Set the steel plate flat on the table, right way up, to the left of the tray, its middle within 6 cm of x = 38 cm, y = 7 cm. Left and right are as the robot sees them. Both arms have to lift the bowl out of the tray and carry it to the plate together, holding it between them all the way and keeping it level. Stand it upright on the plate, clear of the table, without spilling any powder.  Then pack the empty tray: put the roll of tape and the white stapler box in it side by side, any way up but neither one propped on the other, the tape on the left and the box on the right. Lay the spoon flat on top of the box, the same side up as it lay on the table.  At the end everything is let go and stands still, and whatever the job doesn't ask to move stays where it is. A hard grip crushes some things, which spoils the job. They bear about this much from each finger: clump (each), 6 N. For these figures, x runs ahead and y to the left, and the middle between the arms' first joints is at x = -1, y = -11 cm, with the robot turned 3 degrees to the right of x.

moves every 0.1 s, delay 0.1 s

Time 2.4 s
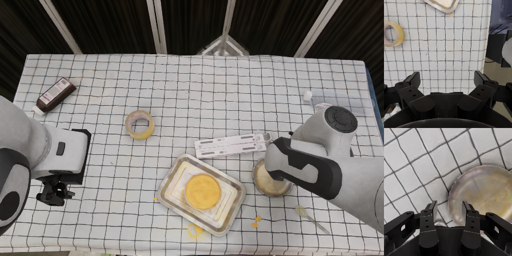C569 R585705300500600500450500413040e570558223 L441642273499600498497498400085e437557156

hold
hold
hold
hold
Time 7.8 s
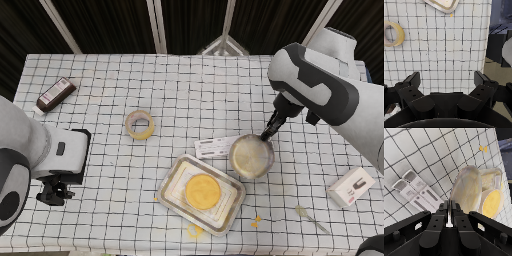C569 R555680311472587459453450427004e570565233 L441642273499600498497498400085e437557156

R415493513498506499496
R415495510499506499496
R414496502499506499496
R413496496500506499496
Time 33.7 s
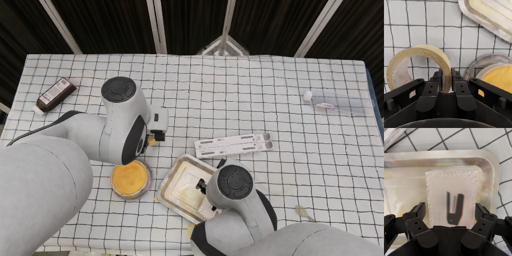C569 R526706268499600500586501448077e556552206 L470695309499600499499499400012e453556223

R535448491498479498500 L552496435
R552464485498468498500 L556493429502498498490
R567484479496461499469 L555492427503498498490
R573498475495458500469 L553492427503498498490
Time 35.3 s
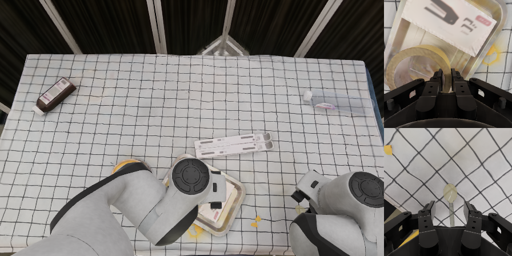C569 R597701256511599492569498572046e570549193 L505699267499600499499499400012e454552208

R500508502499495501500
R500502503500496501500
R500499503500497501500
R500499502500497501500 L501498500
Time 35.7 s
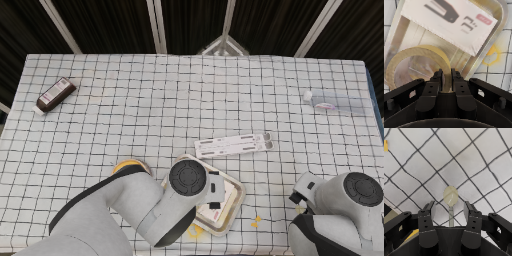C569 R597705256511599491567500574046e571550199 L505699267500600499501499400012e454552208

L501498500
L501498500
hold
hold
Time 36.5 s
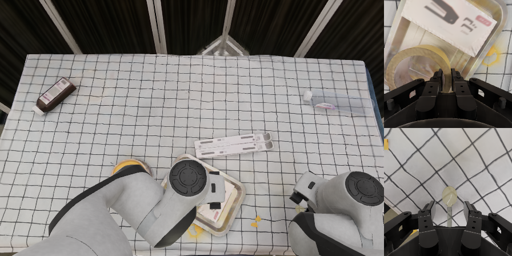C569 R597705257510599491565500576046e571550199 L505699267500600500501500400012e454552208

hold
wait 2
R499504499 L500507500
R500509499 L501513500
R500513499500499500500 L501516500
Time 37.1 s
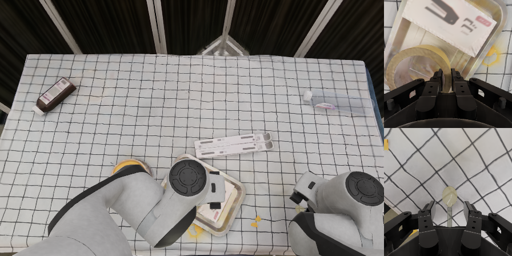C569 R597705257510599491565500576046e572550200 L505699267500600499500499400012e454552208

R500516500 L501518501
R501515500 L502518501
R503513500 L502517502
R504511501 L503516502
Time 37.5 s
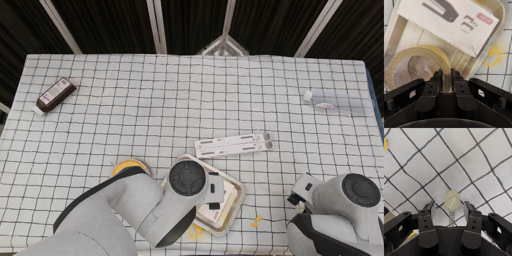C569 R596709256509599491564501577046e573551203 L505702266500600499500499400012e456552210

R504509503 L503516502
R504507503 L503513502501500500519
R504504503 L504511502501500500519
R504503503 L504509502501500500518
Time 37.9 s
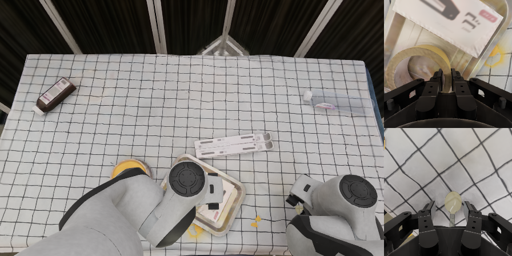C569 R596710256509599491564502577046e574552206 L504704266500600499500499400013e457553211

R504502503 L504508502501500500516
R504501503 L503508501501500500507
R503501502 L503508501
R502501501 L502508500
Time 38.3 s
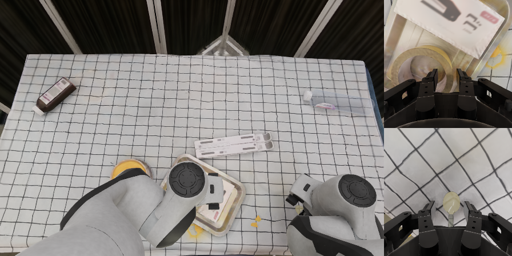C569 R597711256509599491564501577046e574552207 L505704267500600500500500400030e458553212

L502506500
L501504500
L501501501
hold
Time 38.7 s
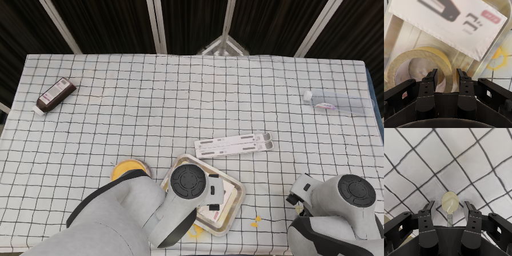C569 R597711257510599491565500576046e574552207 L505706267500600500500500400030e460554213

hold
L500485501
L499471500
L488452501
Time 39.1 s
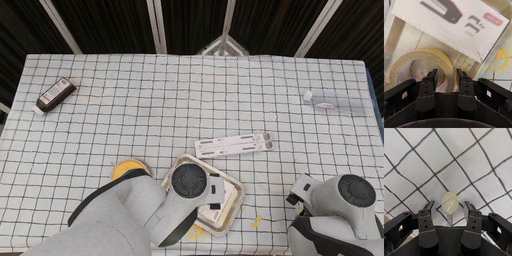C569 R597711257510599491565500576046e574552207 L506705268501600501500501400030e458553211

L476436500
L449436503499500501540
L426442504500500501540
L409452502500501500540
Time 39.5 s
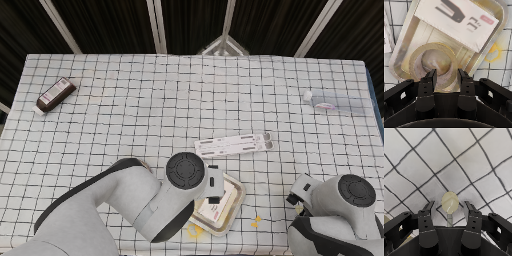C569 R597711257510599491565500576046e574552207 L499690272500600501502501400043e446550202

L402459498499502500540
L403462495499503500533
L407463495499503499524
L414464494499504499515
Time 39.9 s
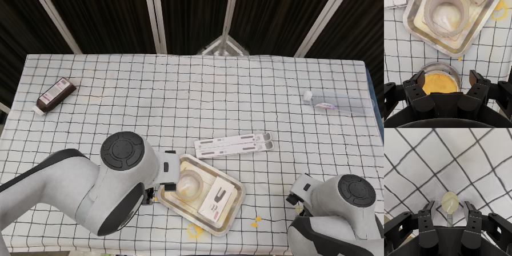C569 R597711257510599491565500576046e574552207 L471679276499600501503501400080e431549189

L418466494499504499505
L434472492499504499500
L448479491499504499500
L470487490499504499500
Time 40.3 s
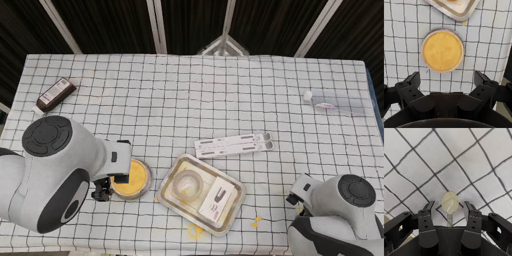C569 R597711257510599491565500576046e574552207 L451671278499600501504501400085e424551178

L485493490499504500500
L494497489498504500500
L497499489498504501500
L497500489498504501500
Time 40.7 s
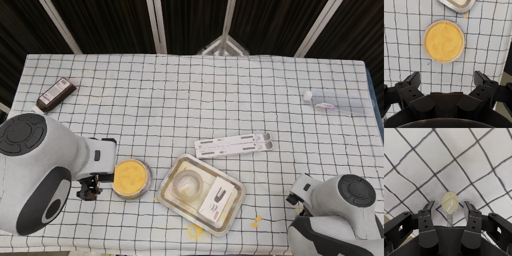C569 R597711257510599491565500576046e574552207 L446669279500600502504502400085e422552174

L497500489498504500500
L498499491498503500500
L499499493
L499499496
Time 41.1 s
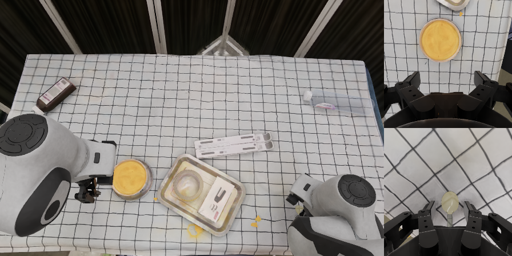C569 R597711257510599491565500576046e574552207 L445669277499600500501500400085e422553173

L500500498
hold
hold
hold
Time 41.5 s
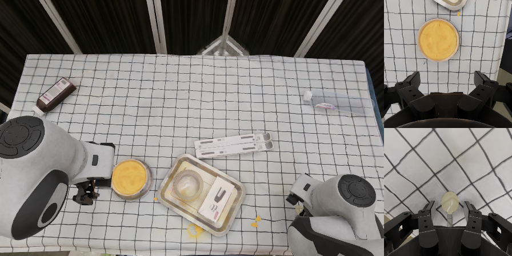C569 R597711257510599491565500576046e574552207 L445669276500600500500500400085e421553172

hold
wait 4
R500500500500499500460
R500500500500499500460
R500500500500499500460
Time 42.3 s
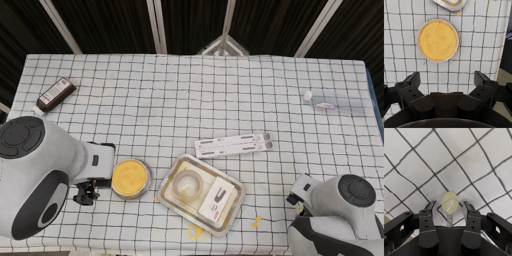C569 R597711257510599491565500576033e574552207 L445669276500600500500500400085e421553172

R500500500500499500467
R500500500500499500475
R500500500500499500474
R500500500500500500474
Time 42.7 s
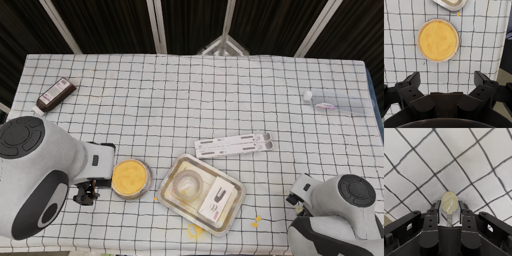C569 R597711257510599491564500577026e574552207 L445669276499600499500499400085e421553172

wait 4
R498486500
R496472500500502500490
R476467505500515500490
R456466508499527500490
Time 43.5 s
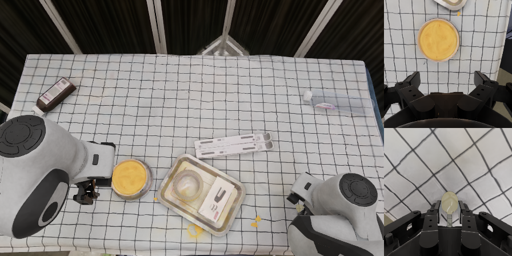C569 R597707258510599492566499575026e572551204 L445669276499600499500499400085e421553172

R435470510499536500490
R424475511499541501490
R422479511498544501490
R424480512498546501490
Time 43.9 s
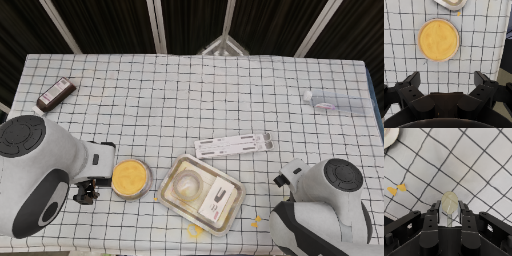C569 R578700263506599490588499547026e566549196 L445669276499600499500499400085e421553172

R426481514498547501490
R426481516497547501490
R425482516497547501490
R424482516497547501490
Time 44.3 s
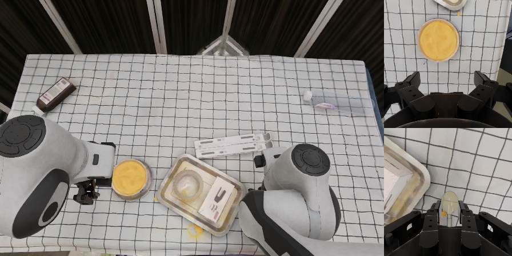C569 R557695269501599489600499504026e562549194 L445669276499600499500499400085e421553172

R425483515497546501490
R427485514496545502490
R443499510496535502490
R458513506495526502490
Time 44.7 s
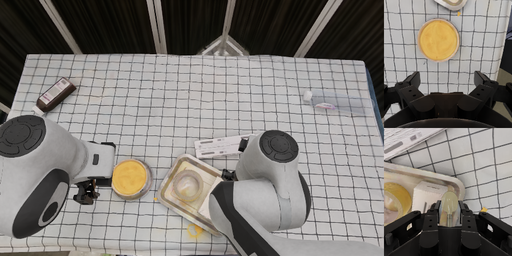C569 R540690274497600492594500467026e559549194 L445669276499600499500499400085e421553172

R474517501495516502490
R483516500495510502490
R487512501497507502490
R488507502498505502490
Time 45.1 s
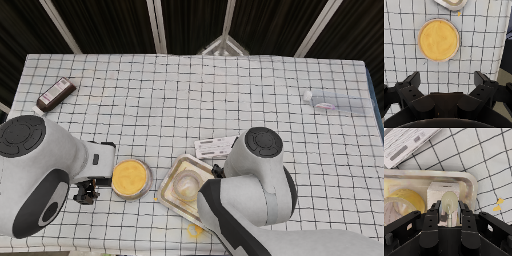C569 R535692275496599489589499454026e558550197 L445669276499600499500499400085e421553172

R488505502499505502490
R489504502499504502490
R490504501499503502490
R492504500
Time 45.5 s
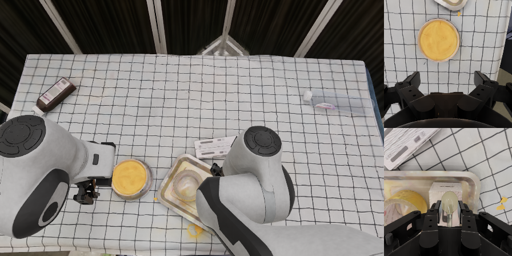C569 R533693275494599489587500451026e558550199 L445669276499600500500500400085e421553172

R495503500
R498501500
hold
hold
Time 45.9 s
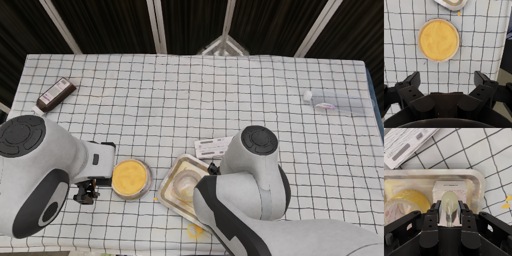C569 R531694275493599488587500450026e558550201 L445669276499600500500500400085e421553172

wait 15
R501500499
R501501498
R502501498
R502503500
R501506501
R501506502
R501508502
R501510503
R501512503
R501514503
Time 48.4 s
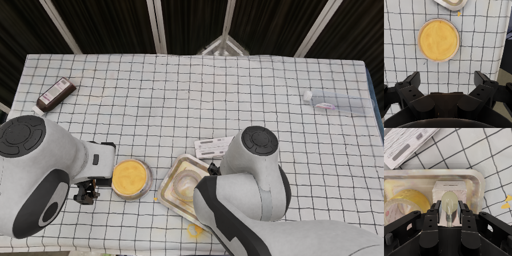C569 R532694275493599489587500450026e558550201 L445669276499600499500499400085e421553172

R501515503
R500515504
R500515504
R500515504
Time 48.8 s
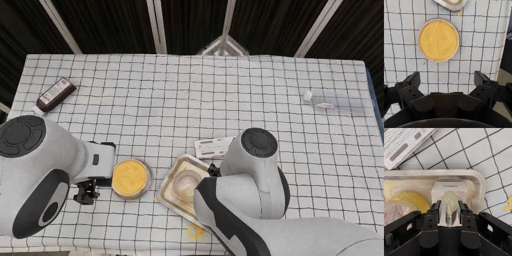C569 R532696275493599489587500450026e558551202 L445669276499600499500499400085e421553172

R500515504
R501515504
R501516504
R500500500
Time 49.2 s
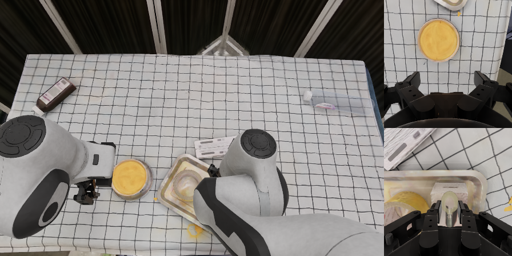C569 R532697275493599489587500450026e558551204 L445669276499600499500499400085e421553172

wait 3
R500500500500500500514
R500499500500500500513
R500495500500500500513
R500491500500500500507
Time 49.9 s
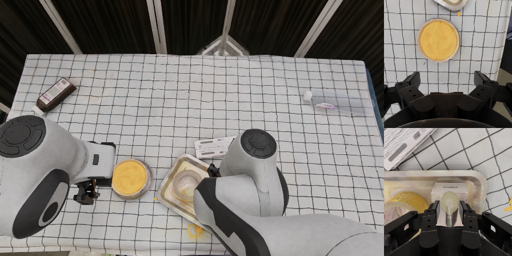C569 R532697275493599489587500450036e558551203 L445669276499600499500499400085e421553172

R500480500
R500470499
R505454501499500500540
R509441504499500500540
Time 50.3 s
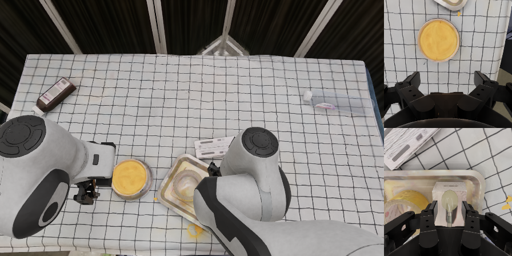C569 R532691275494599489587500451042e558550197 L445669276499600499500499400085e421553172

R520438512500501501540
R531439518500500501534
R533452518500500501525
R531464516499500500515
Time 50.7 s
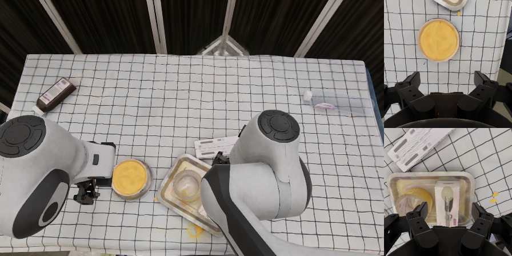C569 R537674279492599491586502449079e559549186 L445669276499600499500499400085e421553172

R521480510498499499506
R513491505498498498500
R507497502498498498500
R506499501498498498500
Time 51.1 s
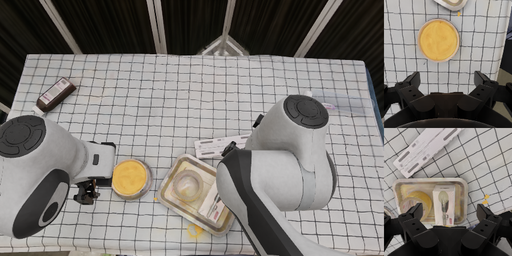C569 R541669281492599491586503449085e560549183 L445669276499600499500499400085e421553172

R505498501498498498500
R505498502498499498500
R505498502
R504499503
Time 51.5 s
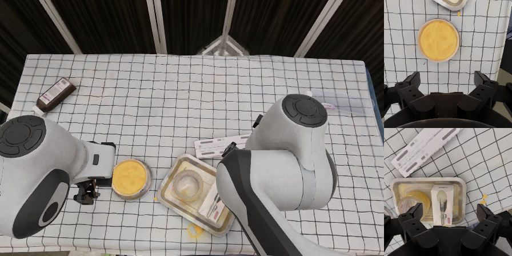C569 R542669281493599490587501450085e560549183 L445669276499600499500499400085e421553172

R503500503
R501501502
R500502502
R499503501
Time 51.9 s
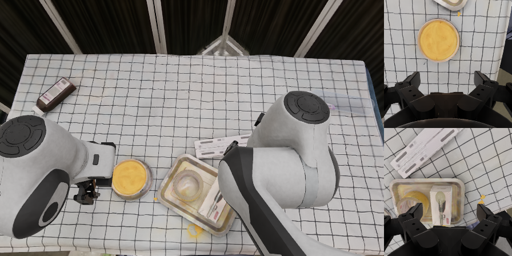C569 R543668281493599489587500450085e560549183 L445669276499600499500499400085e421553172

R499502501
hold
hold
hold
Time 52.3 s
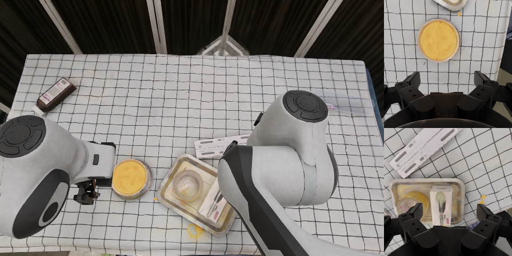C569 R543669281493599489587500450085e560549184 L445669276499600499500500400085e421553172

hold
hold
hold
hold
